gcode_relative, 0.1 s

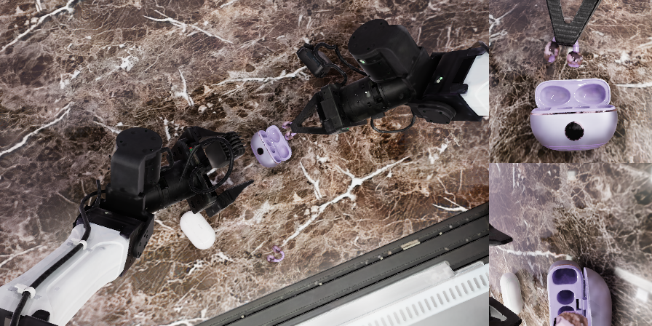R 271 -62 59, 12 78 -61, 4 -62 -79, 3. L 259 55 51, 8 -86 -51, -100 -9 -1, 82. Camera 124 88 753, 17 -7 -98, -38 -93 0

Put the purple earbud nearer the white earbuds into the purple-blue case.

T1 G91 G1 X0.0 Y0.0 Z0.0 A0.0 B0.0 C0.0 S0.6
T2 G91 G1 X0.9 Y-0.3 Z0.1 A0.2 B0.0 C0.5 S82.9
